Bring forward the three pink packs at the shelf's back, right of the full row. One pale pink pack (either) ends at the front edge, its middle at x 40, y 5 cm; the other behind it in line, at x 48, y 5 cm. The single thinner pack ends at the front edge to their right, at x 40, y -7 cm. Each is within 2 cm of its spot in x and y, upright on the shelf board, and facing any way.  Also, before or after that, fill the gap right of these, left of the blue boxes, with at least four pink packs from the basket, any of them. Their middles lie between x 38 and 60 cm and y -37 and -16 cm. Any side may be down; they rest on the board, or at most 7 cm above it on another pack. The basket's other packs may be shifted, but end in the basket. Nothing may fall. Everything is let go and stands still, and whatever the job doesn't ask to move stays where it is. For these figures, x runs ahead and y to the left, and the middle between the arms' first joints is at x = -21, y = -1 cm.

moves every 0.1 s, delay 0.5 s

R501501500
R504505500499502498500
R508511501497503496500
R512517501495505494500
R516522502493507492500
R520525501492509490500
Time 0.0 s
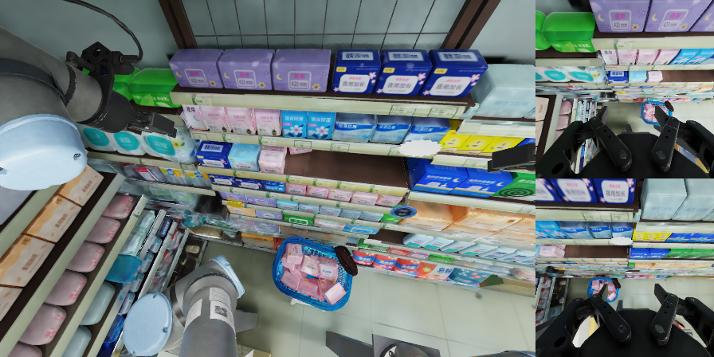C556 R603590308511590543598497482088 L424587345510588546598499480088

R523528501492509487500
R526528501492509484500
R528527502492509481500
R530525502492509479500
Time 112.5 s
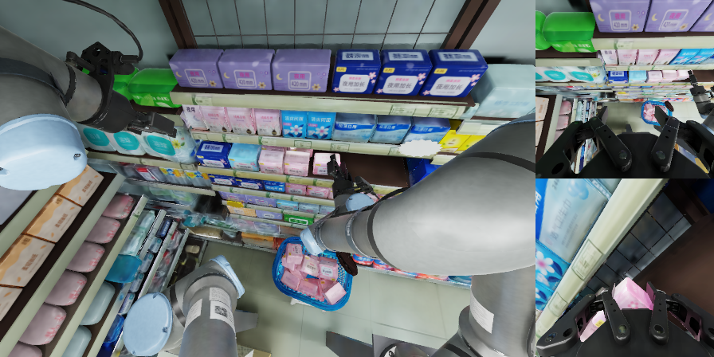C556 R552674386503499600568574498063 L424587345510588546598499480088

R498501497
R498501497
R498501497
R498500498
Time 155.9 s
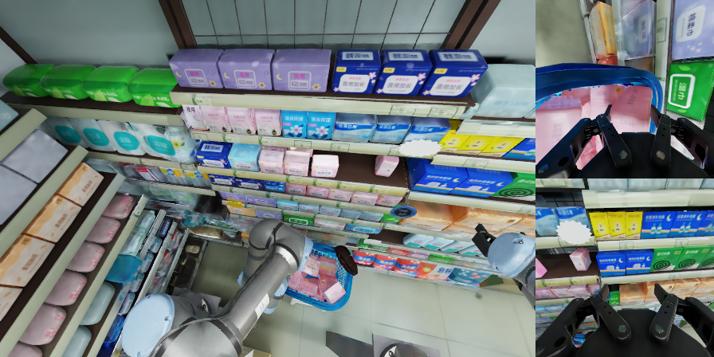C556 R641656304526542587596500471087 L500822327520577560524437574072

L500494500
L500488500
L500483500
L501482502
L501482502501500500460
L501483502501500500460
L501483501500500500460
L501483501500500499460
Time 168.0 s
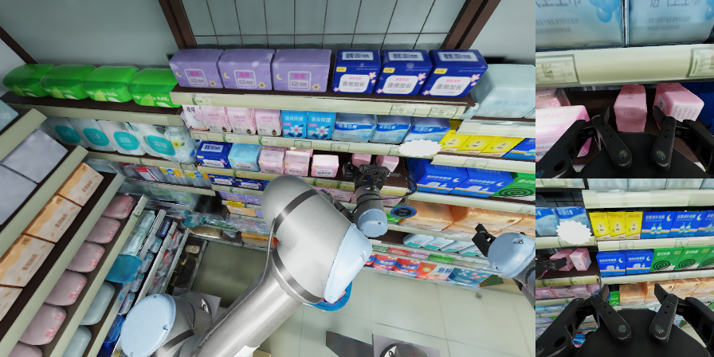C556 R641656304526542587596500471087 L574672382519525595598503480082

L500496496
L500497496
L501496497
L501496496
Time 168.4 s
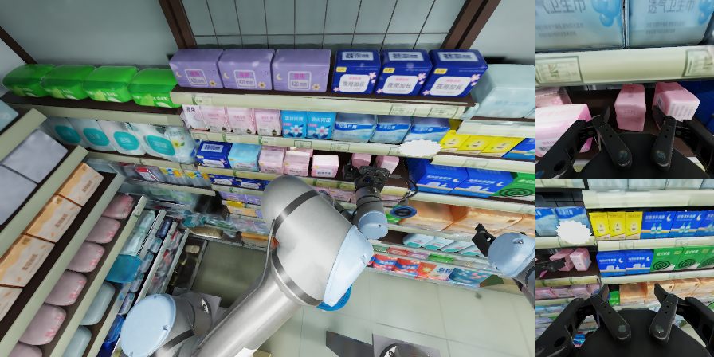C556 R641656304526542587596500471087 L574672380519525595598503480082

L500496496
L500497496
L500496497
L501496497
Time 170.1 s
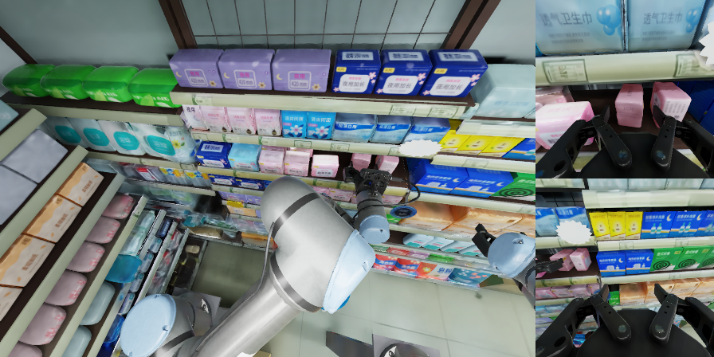C556 R641656304526542587596500471087 L573671376519525595598503480082

L497498467500505499500
L493496439500509498500
L488494422499512498500
L485493424499512499500
L487494446500509499500
L494496475500504499500
L499499494
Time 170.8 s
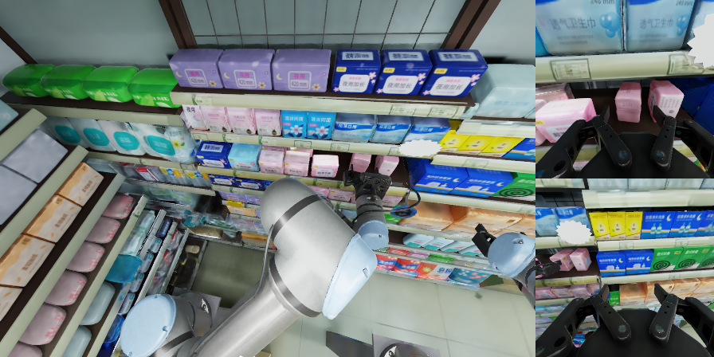C556 R641656304526542587596500471087 L572670369522525594597502476082

hold
hold
hold
L500506500500501502500
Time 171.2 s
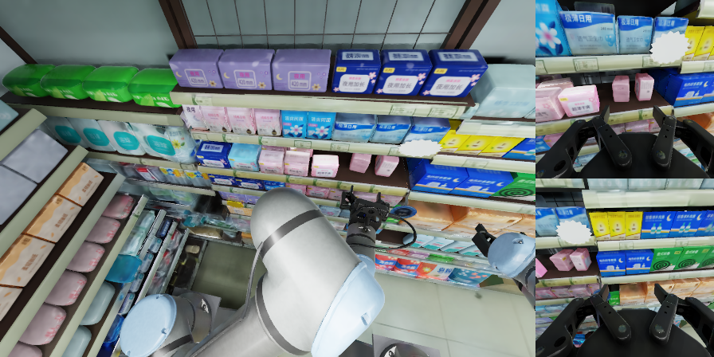C556 R641656304526542587596500471087 L567668346535525590593500464082

L499521504500502507500
L498545508499503514500
L494570513498505522500
L489592514497508528500
L481610513495510532500
L473625509494512535500
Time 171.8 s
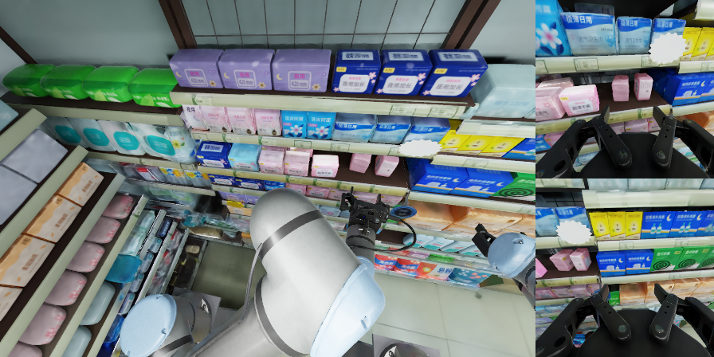C556 R641656304526542587596500471087 L567669345535526590593501463082

L464635503492514537500
L455642496490517538500
L446643487488519537500
L438642477487520535500
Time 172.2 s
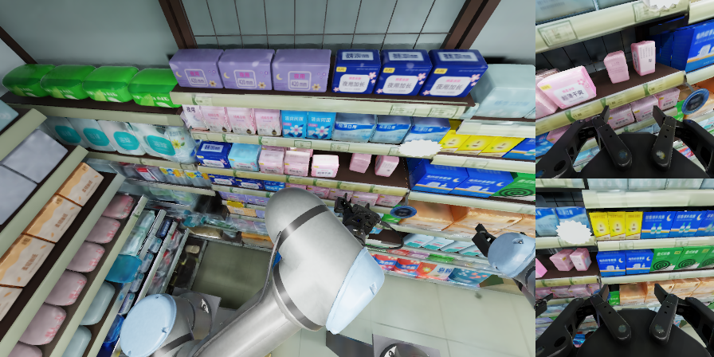C556 R641656304526542587596500471087 L565694349533538587586526456082

L433636466486521532500
L431626458485521529500
L431613452484520525500
L435598449485519521500
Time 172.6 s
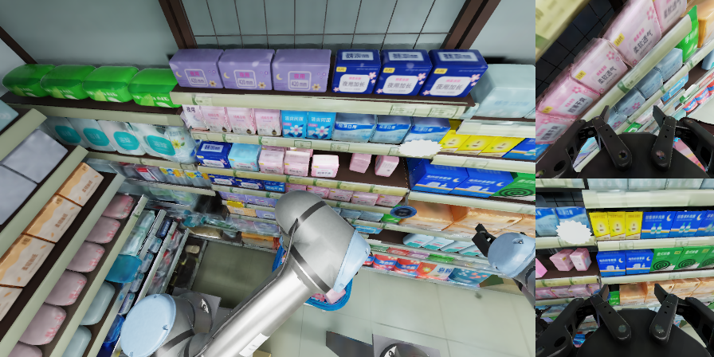C556 R641656304526542587596500471087 L552743349526560576557554438082

L442582449486517517500
L451565454488514513500
L463547463490510509500
L477529476494506506500
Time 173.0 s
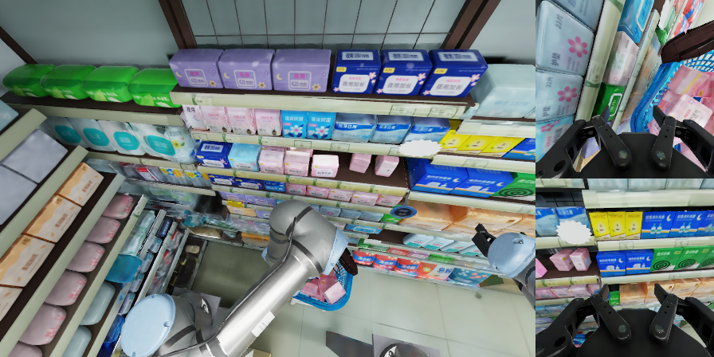C556 R641656304526542587596500471087 L528791337515580557514556418082

L489513489497503503500
L496504497
L498501498
L499501499
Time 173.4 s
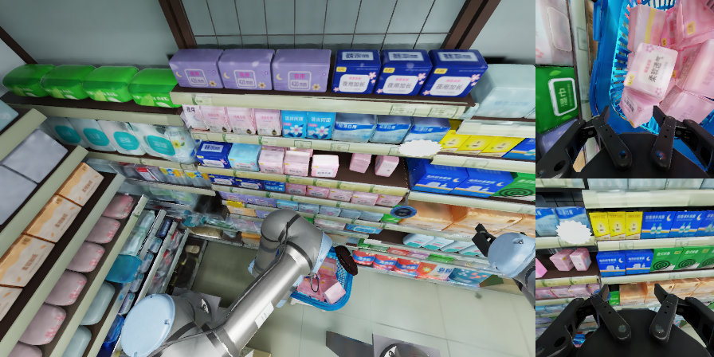C556 R641656304526542587596500471087 L508820320508591541486541410082

L499501499
hold
hold
hold
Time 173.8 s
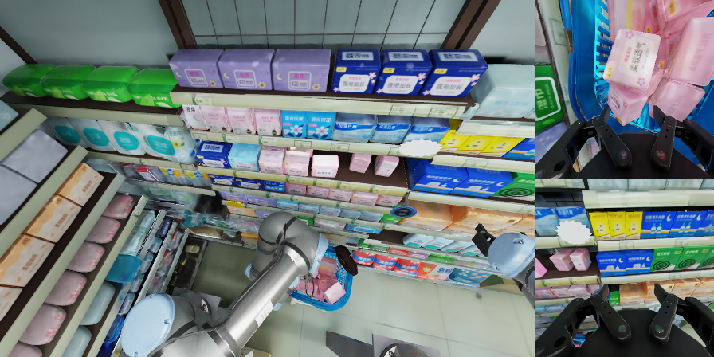C556 R641656304526542587596500471087 L504825316506593537481537409082

hold
L500506501502502498506
L500512503504504496506
L501515504505505496506
L501513503504504496500
L501512502503504497500
L500510503502502498500
L501509504
L502508504
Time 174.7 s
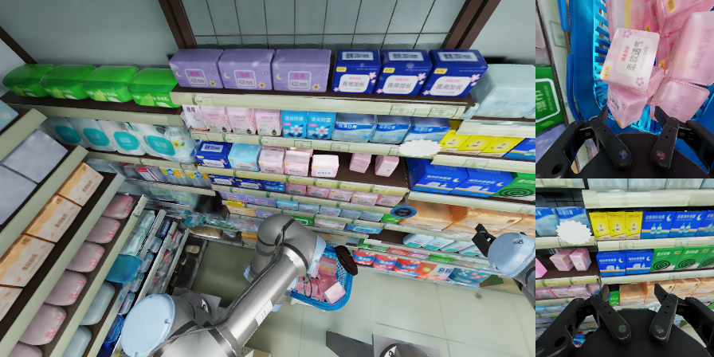C556 R641656304526542587596500471087 L504828316509591539479540411088

L501508504
L500507503
L500507502
L500506501500501500500
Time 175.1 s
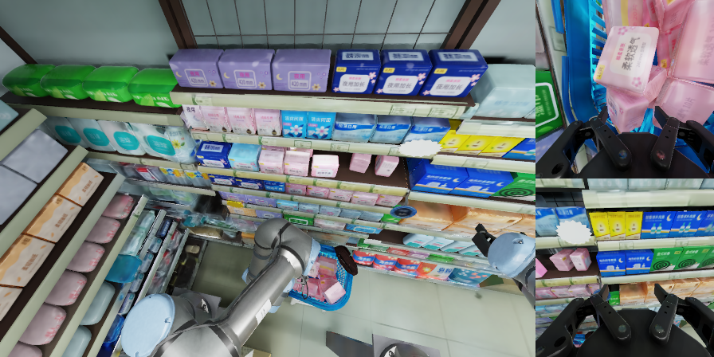C556 R641656304526542587596500471087 L504832317514590542477544413088

L500506501
L499505501
L500505500
L500505500
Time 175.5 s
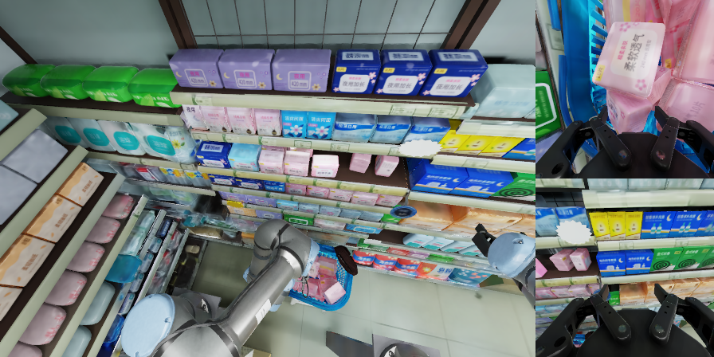C556 R641656304526542587596500471087 L505834319514589543477545413088

L500505500
L500504500
L499503500
L499503500
